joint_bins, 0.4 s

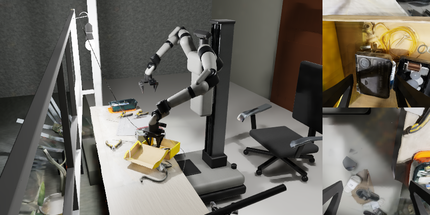R joints -62 105 -83 -131 -5 15 -54, 242 -350 139, -1 2 -100, 100 -1 -1, 89. L joints -48 58 -60 -82 -35 -32 -59, 433 306 36, -1 1 -100, -64 77 2, 54. Camera 939 1749 816, -33 -88 -34, -93 36 0

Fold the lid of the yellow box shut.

128 128 128 128 128 128 128 252 128 127 129 129 128 126 128 154
